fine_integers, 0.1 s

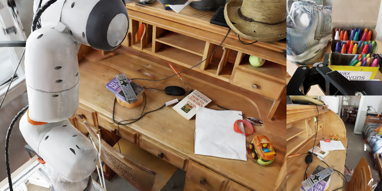R 758 151 497, 62 68 -41, 74 -67 0, 74. Camera -191 -427 935, 57 44 -69, 62 -79 1
75842,15054,49680,-21211,-9374,-13795,7426

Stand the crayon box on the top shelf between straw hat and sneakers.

76134,15117,49676,-21262,-9284,-13880,3423
